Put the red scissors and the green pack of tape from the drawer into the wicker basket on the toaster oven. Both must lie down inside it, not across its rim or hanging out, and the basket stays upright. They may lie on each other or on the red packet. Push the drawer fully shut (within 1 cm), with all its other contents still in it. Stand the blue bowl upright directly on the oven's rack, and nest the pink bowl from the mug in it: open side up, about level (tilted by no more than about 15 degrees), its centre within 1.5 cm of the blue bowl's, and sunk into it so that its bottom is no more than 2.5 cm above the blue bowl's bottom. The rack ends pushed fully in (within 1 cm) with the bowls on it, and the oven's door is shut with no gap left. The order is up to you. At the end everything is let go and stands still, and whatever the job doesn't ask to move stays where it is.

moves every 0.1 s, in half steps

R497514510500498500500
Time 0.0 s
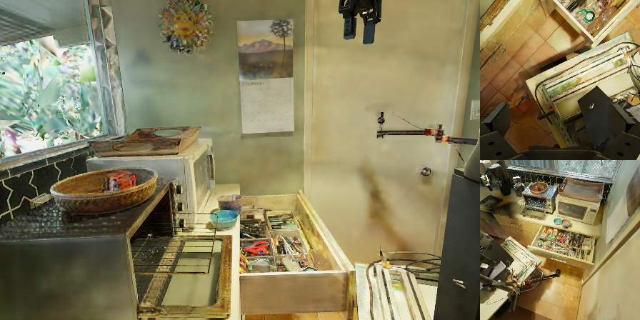C512 R566473399498600503573499568085

R492526521502496499500
R482564547504490499500
R474600574505484497500
R465634598507480496492
R459660617508476494492
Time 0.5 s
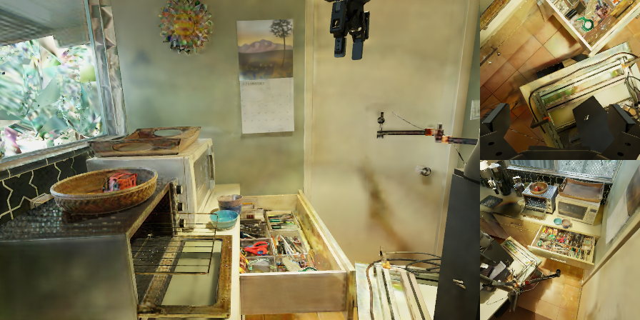C512 R563481405498600505570498571085

R456674629511474493488
R454684634511472493488
R455688637511472493490
R455690637511470493493
R455690637511470493491
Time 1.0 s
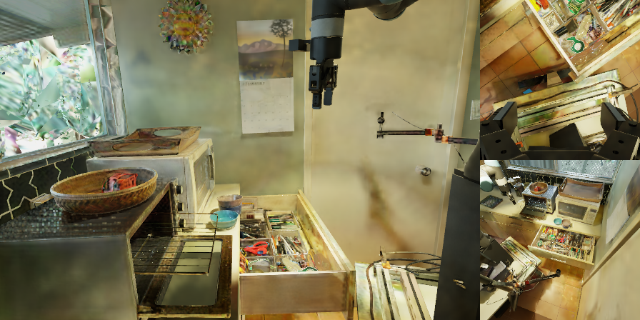C512 R554509427500599511558491581072

R455690637511470493493
R456690635510470495491
R456690635510472495492
R456692635510472495492
R456692635511472493493
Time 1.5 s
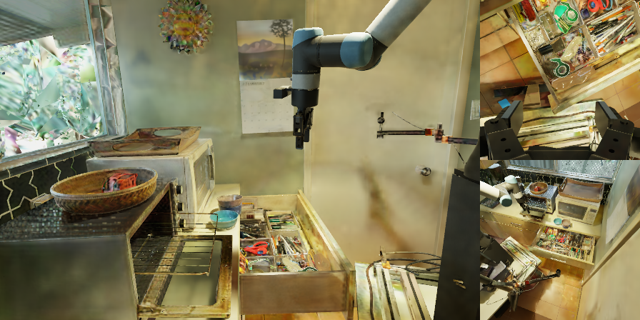C512 R547537447501599516545485588063

R455692637512470493491
R453690636512470493493
R453690638512470495491
R453690638512472495492
R453690636510472495492
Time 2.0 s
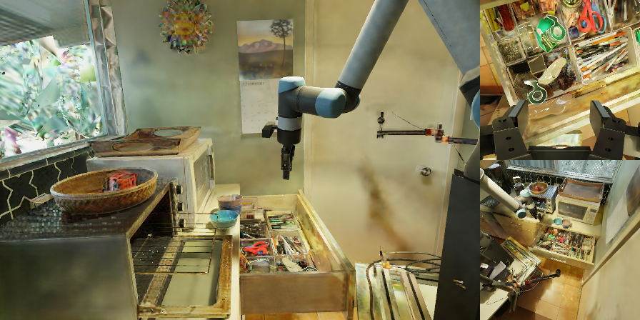C512 R539565468500597523530478593053

R454692634510472495493
R454694633510474495492
R456696629510474495494
R457698625510476495493
R457700623508478494494
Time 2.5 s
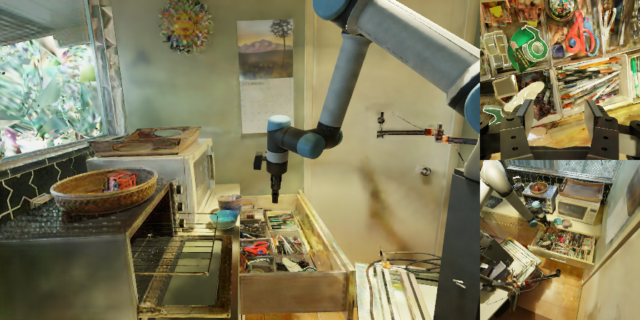C512 R531593488499596528516473595045

R457704617508480494495
R458708613506482495500
R460712607506486495500
R462714601505488497500
R465710590503492497500
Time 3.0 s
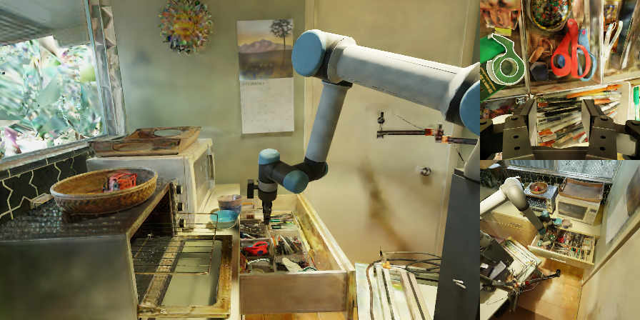C512 R524624506498595531507469595041

R466706580502494499500
R475672562
R483640545
R492596527
R498560514
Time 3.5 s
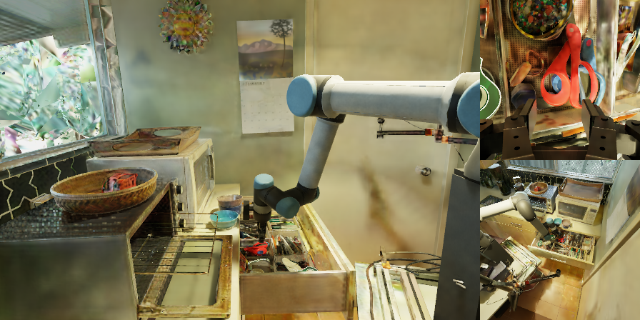C512 R519647515498595533505468594041

R500536506
R504520501
R504512499
R505504497
R503500497
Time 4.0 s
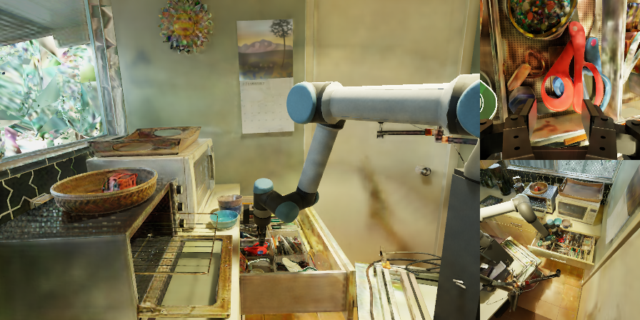C512 R519651516498595532505468595041

R501496498
R501494498
R501494498
R498494499
R497492503
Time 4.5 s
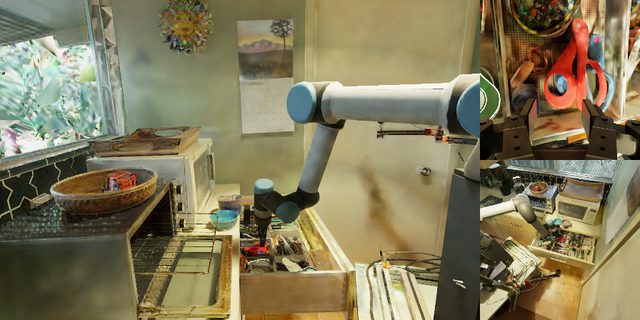C512 R520651515498595531505469595041

R495492503
R494494505
R497496503
R498498501
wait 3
R498510508
R497520518498502499500
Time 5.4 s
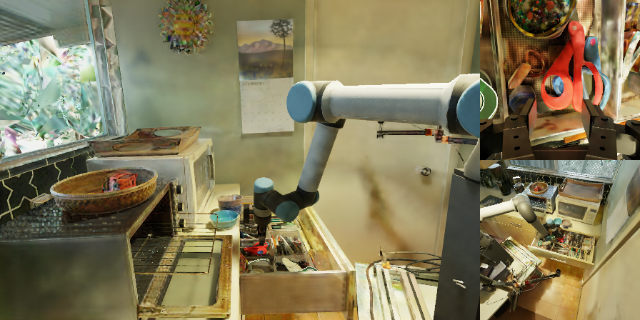C512 R519650516498595532505468595041

R496544534498506499500
R498566549496508499500
R500574550496508499500
R501576546496508499500
R503570532497504497500
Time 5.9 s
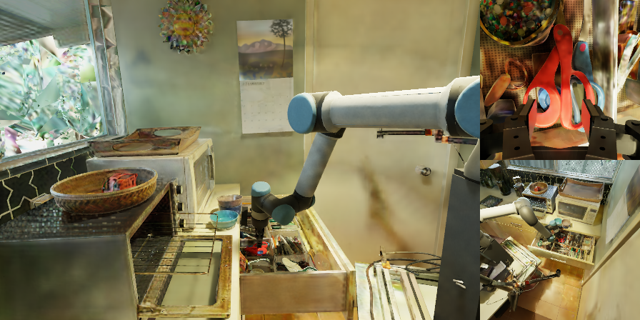C512 R517657523499595532508469595041

R506562521
R509554511
R513548506
R514536502
R513528498
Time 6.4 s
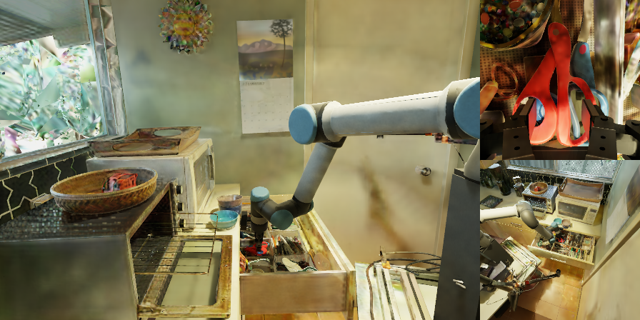C512 R517663526499595531509469595041

R511520497
R512516495
R510514495
R510512495
R507510496
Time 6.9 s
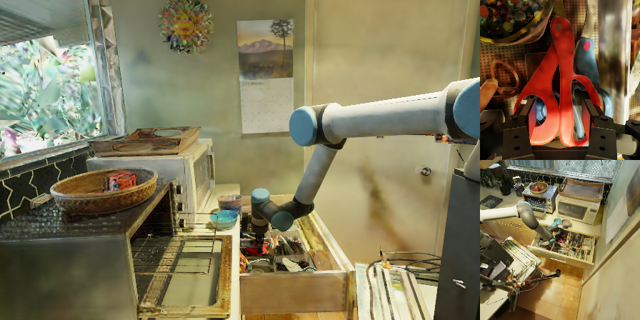C512 R518665525500595531509469595041

R505506497
hold
hold
hold
hold
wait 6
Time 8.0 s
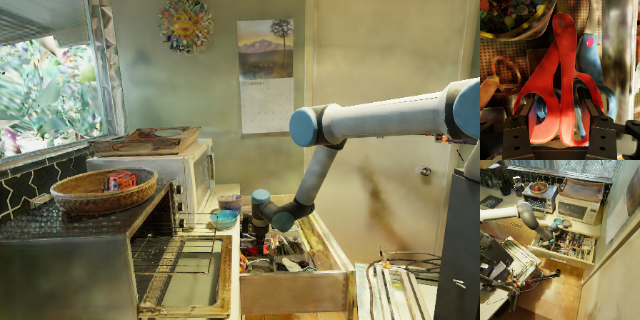C512 R519666525500595530509470595041

R498498501499500502460
R498498501499500502460
R498498501499500502460
hold
R499498502500500500469
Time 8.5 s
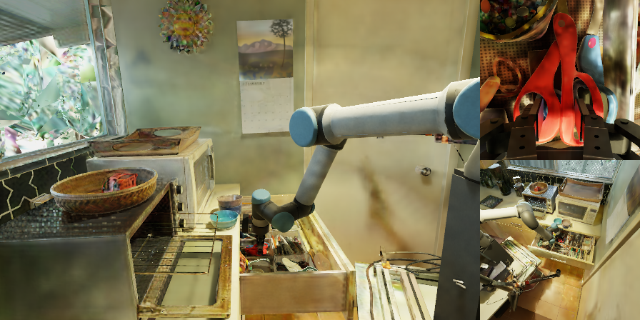C512 R519666525500595530509470595028

R499498502500500500472
R499498502500500500472
R499498502500500500472
hold
hold
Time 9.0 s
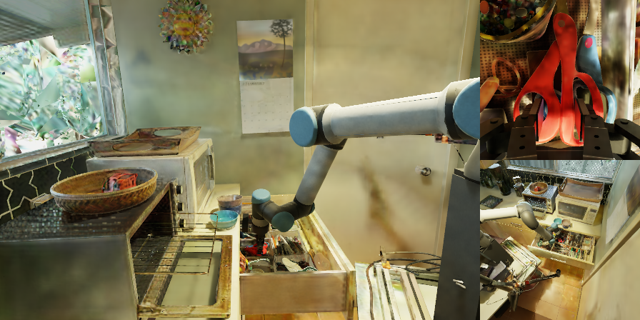C512 R519666525499595530509470595028

hold
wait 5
R504486501
R508472500
R516440503
R524414503
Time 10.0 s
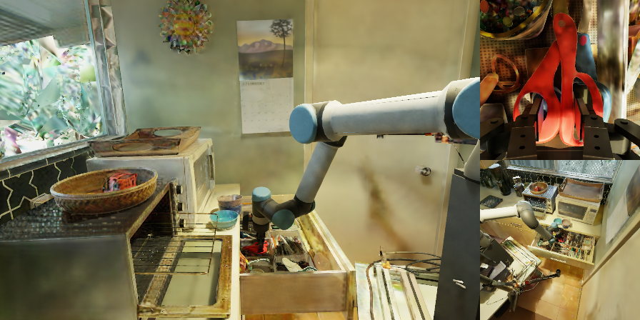C512 R519664525500595530509470595028

R524410503
R522416502
R516440501
R510462501
R506478500
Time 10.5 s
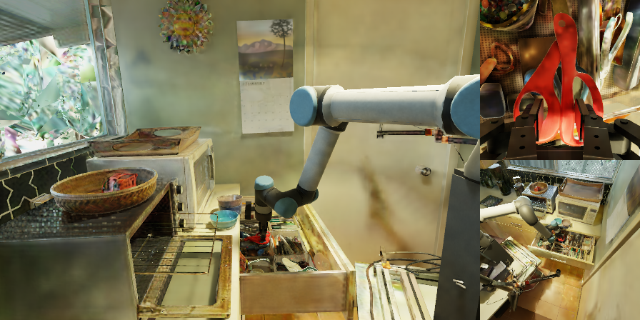C512 R522652526500595530509470595028

R502490499
R502496499
hold
hold
hold
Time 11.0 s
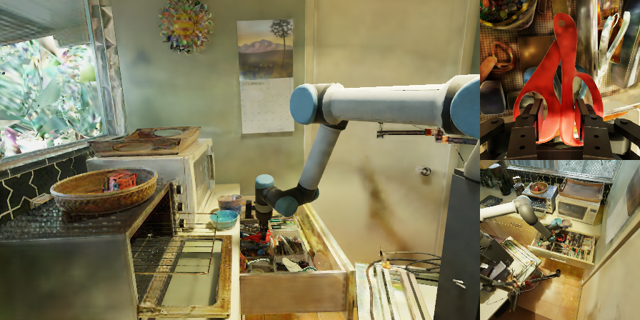C512 R523651526500595530509470595028

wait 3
R511492499497498503490
R522484496493496504490
R557462490483492514490
R588442484473486521490
R620412475462478528490
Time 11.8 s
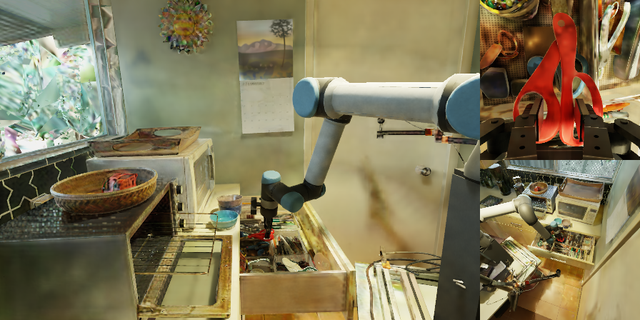C512 R529647525494597524507476597028

R641388467456472535490
R626356450457466531490
R605330435460460528490
R557312421472456519490
R518302411482454511490
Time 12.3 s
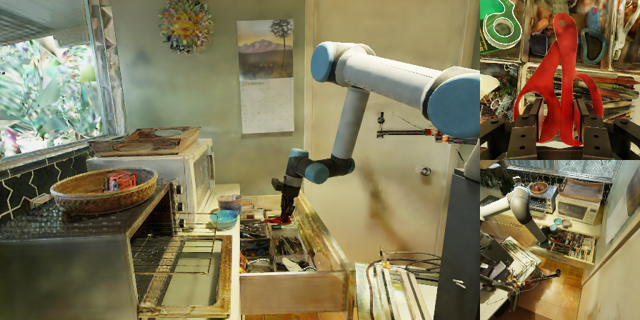C512 R545625518478598501491497600028

R487298404490454505490
R469298401496454501490
R457298400498454499490
R451298398499452498490
R443298396501452498490
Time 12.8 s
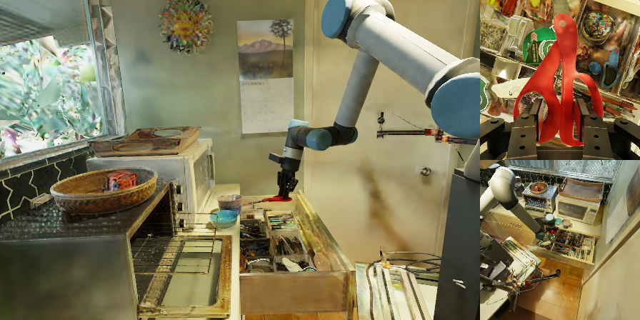C512 R541595504477597493467499595028

R440300394501452496490
R427304393502450499490
R420310391502450499490
R403320390504448501490
R391328388505448504490
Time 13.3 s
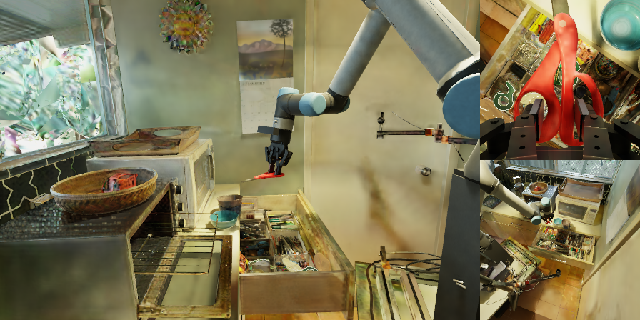C512 R530566489480597489444498583028

R373340387507448506490
R358350389507446511490
R341368390509446513490
R328382391510446515490
R315400393509448517490
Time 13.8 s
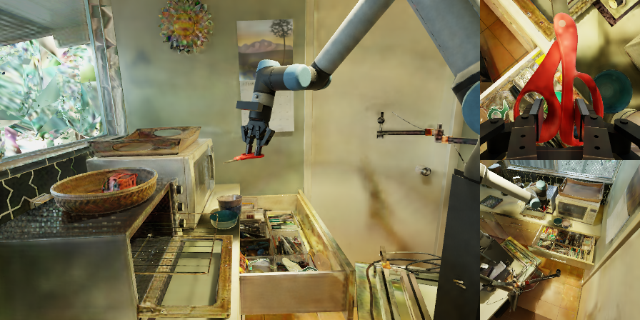C512 R508544473478597488424491565028

R305414396511450520490
R296430400510452522490
R292446401510452524490
R287458403510454524490
R285466403510454524490
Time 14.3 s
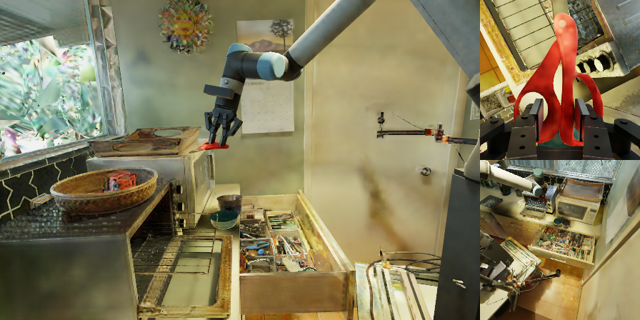C512 R478533460470594487413478543028

R284472405510454524490
R282474404512454524490
R282476404512454524490
R282478404512454524490
R294480408510456524490
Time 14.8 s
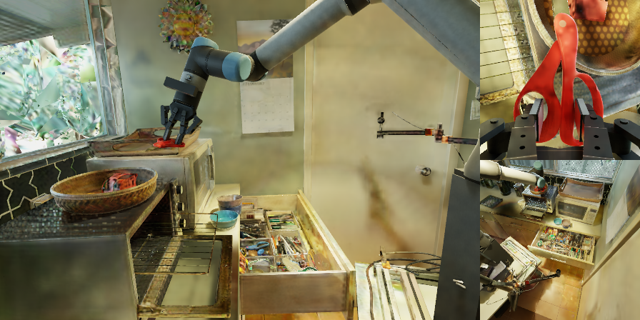C512 R446528447461591485409464520028

R303480410508458523490
R341486426507466519490
R374492440504474514490
R417498457503482509490
R450504471501490504490
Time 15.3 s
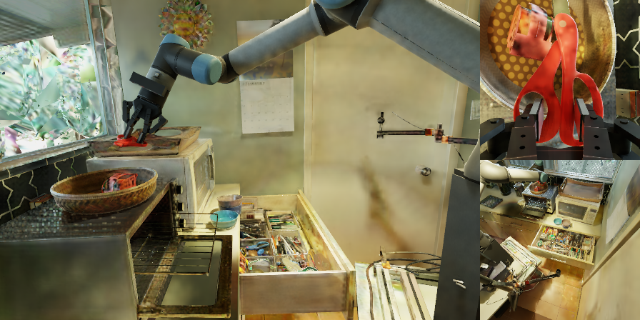C512 R423524438455587481411455504028

R474508482500494500490
R488510486
R493510489
R497512491
R498510493
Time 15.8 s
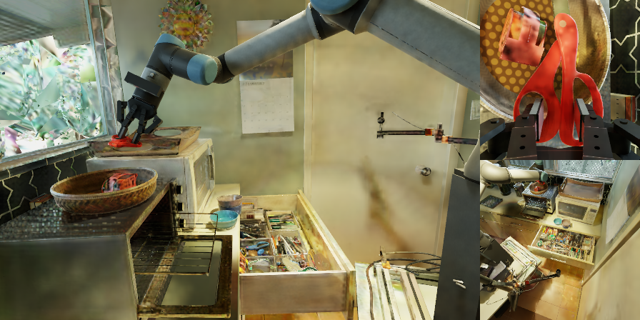C512 R421524436455587480411454502028

R499508496
R501506498
hold
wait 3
R490514497
R479532494
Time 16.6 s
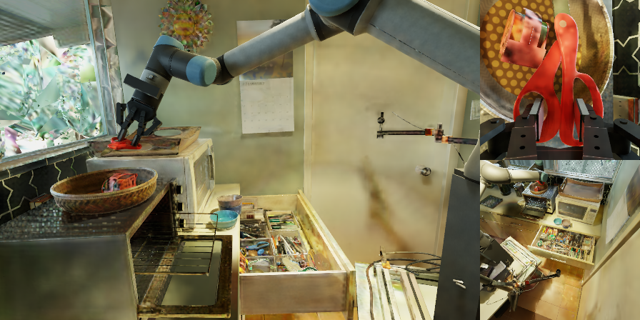C512 R420526435456587480411455502028

R455574483501498502490
R433612474
R428632475
R434640476
R449624483
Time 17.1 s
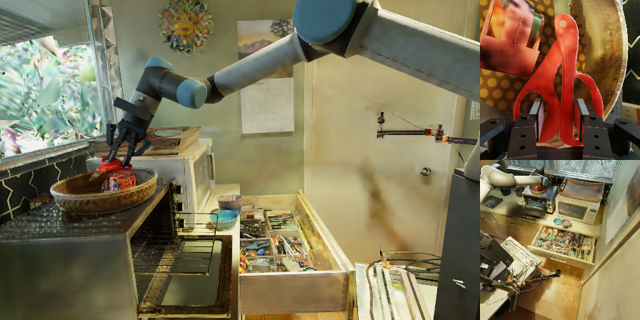C512 R412542432455587480411454501028

R464606489
R477572493
R487544496
R492524498500500500514
R496510499500500500509
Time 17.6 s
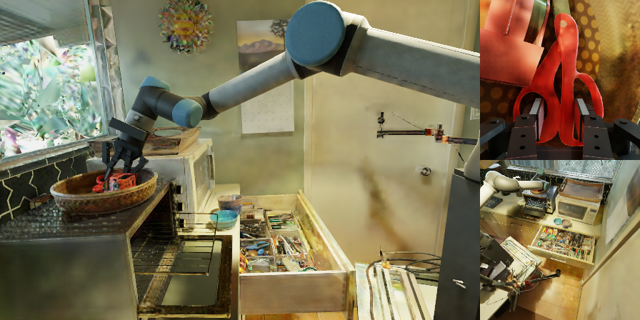C512 R409552431455587480411454501028

R498504499500500500509
R498502499500500500509
R498500499500500500508
hold
hold
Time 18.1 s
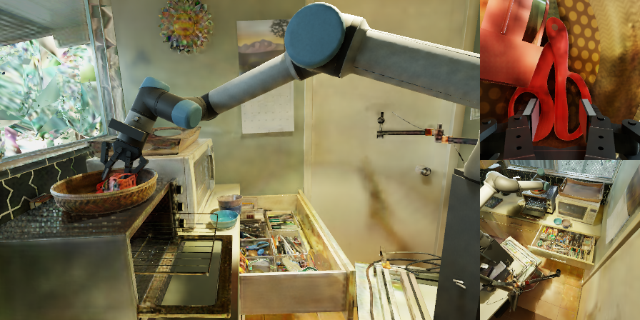C512 R408553431455587480411454501036

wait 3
R507484504
R515468506
R537430515
R560392524
R597366533
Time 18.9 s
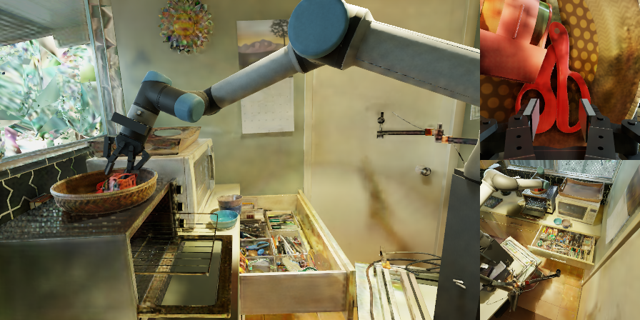C512 R412547432456587480411455501036

R626350539
R659360549496512499500
R683376558495524494500
R700408570489544488500
R712436580484560483500
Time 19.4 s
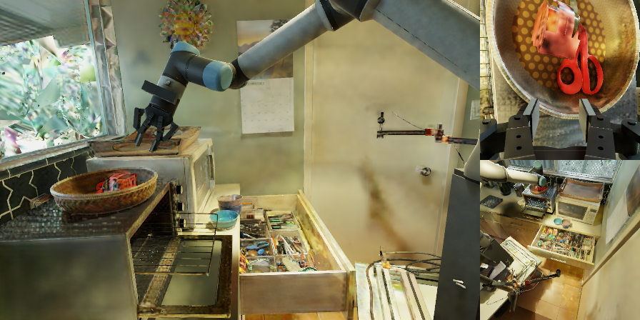C512 R435529439456588481410458510036

R714466587480576477500
R713486592478584475500
R708502593476590474500
R704510594475594472500
R696520592474596474500
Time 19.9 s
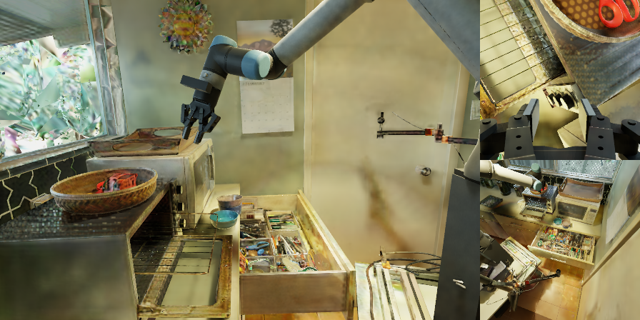C512 R466528452462592488419473552036

R688528589474596474500
R676542588476598474500
R667552585478598475500
R653564583478598477504
R643574582480600477500
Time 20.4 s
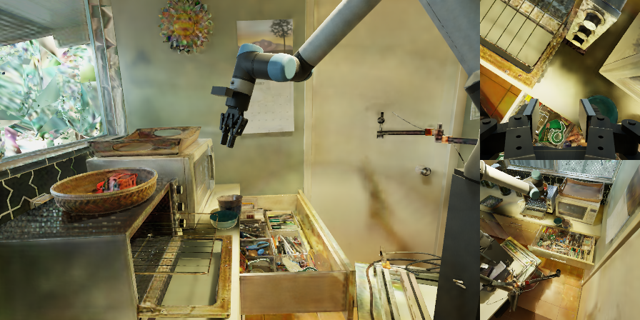C512 R492535465471595493452492587036

R631588579481600480507
R621598578483600480507
R609612574482602482508
R600624571484602483507
R588636568484602483508
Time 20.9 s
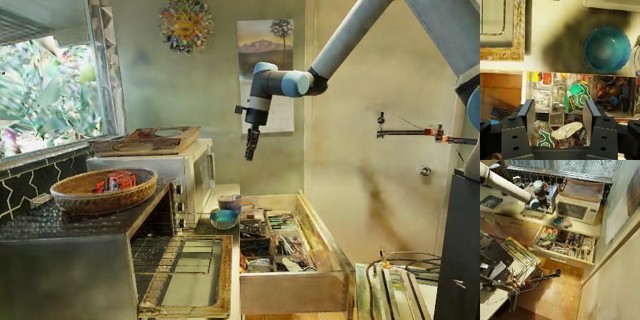C512 R509551476479598497502504600044

R581644566486602483507
R573656563488602484509
R565664561488602484508
R559680561488600484509
R553692560490600485508
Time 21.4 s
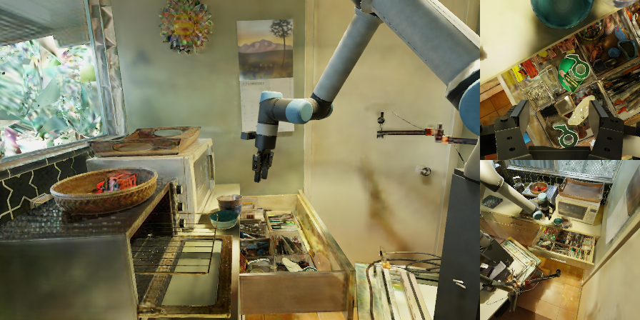C512 R518572484486599499548508587053

R546706557490594485508
R538716553491590487507
R528724548493580488506
R519728541495570490505
R507732533496556493500
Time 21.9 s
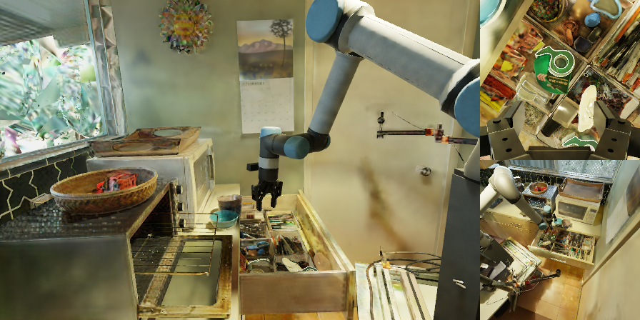C512 R523607492493600499584506553061

R496734526495544494500
R486728519497530497500
R480720513499520498500
R479682506501510498500
R480646503
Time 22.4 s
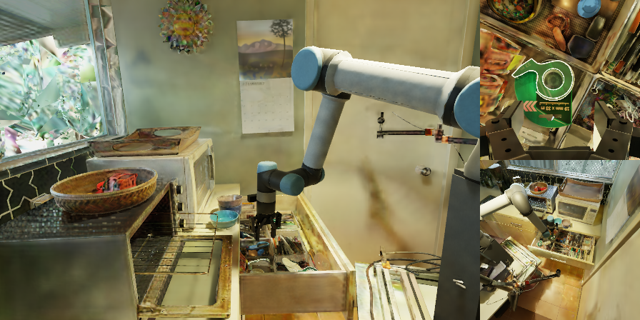C512 R521640495495600498592505539062

R485596500
R492558500
R496530501
R498514501
R498506501
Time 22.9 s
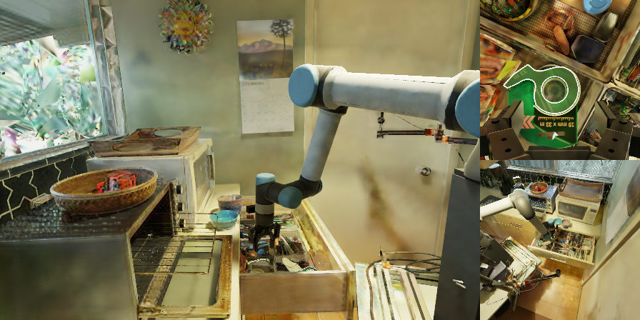C512 R520649495496600499592504539062

hold
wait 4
R500518500498500501500
R499538498
R499560498
R499578498497502503500
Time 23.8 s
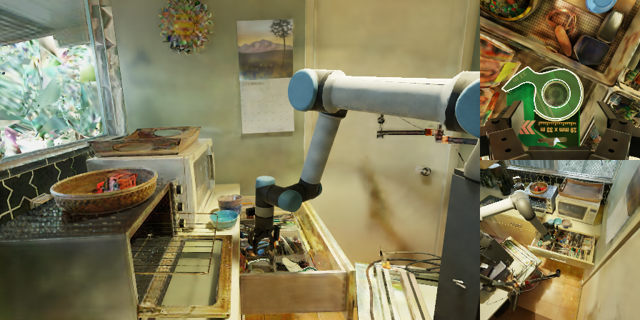C512 R519653495495600498592505539062

R498576499
R498570499
R499550502
R499532502
R501518502
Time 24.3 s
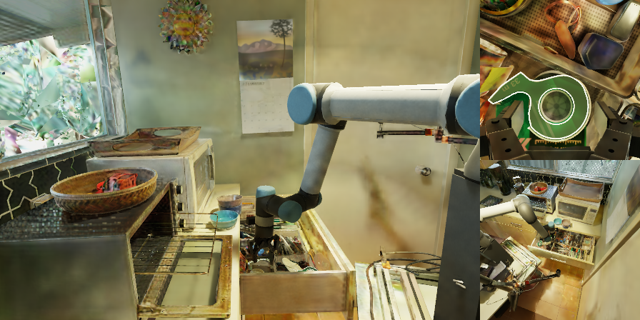C512 R519662494494600498592506539062

R501508502
R501504502498500499460
R501502502498500499460
R502500501498500499460
hold
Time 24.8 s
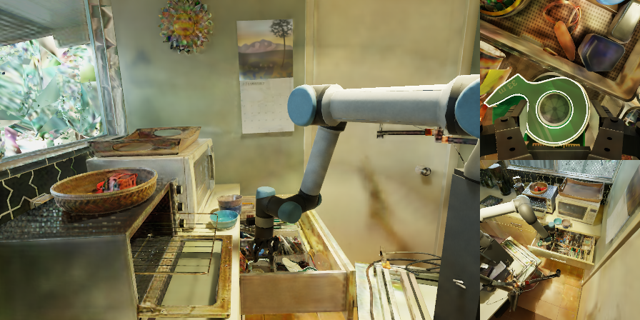C512 R519663495494600497592507538051

R502498501500500500460
R502498499500500500460
R502498499500500500460
R501498498500500500460
R500498500
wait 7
R500482500
R502466501
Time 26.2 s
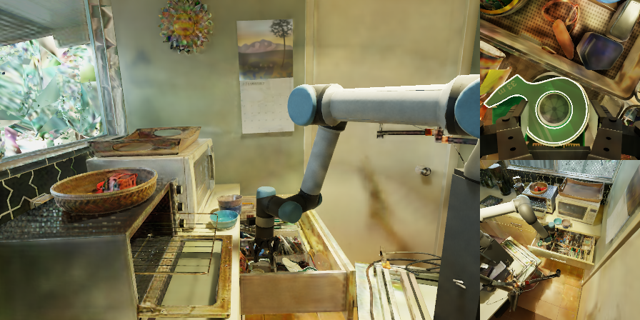C512 R519663494494600497592507538050

R504426501
R506390502
R506386502
R505392504
R503422503
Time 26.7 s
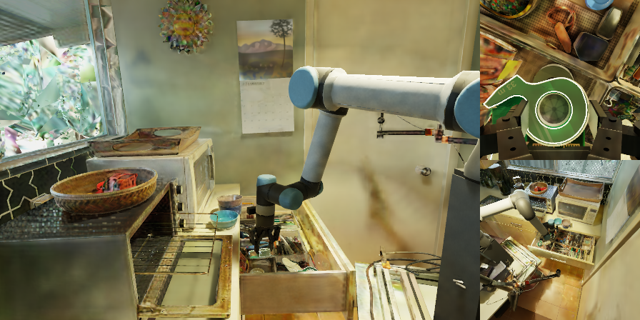C512 R520649494494600497592507538050

R501450502
R501472502
R499486502
R499492502
hold
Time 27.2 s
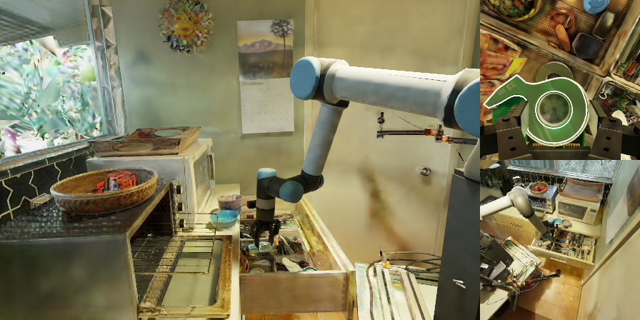C512 R520644494494600497592507538050

hold
R499504502
R499506502
R499506502
R500506500
R501506498
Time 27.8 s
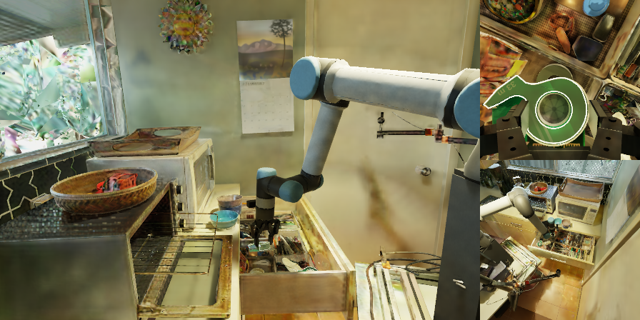C512 R520644495494600497592507538050

R503506497
R503504497
R501502496
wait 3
R500482500
R502462501
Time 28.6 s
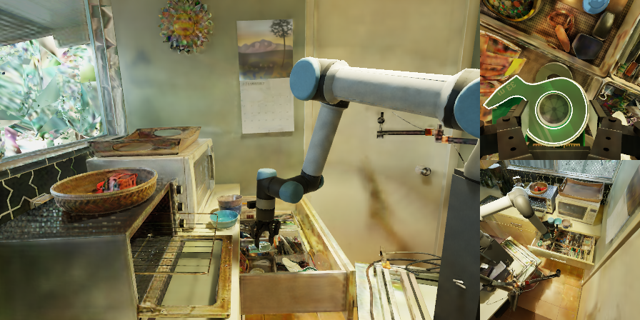C512 R520644494494600497592507538050

R501412496502496501490
R498364493504492501490
R492320479507480504490
R483292466512470508490
R477274451516460511490
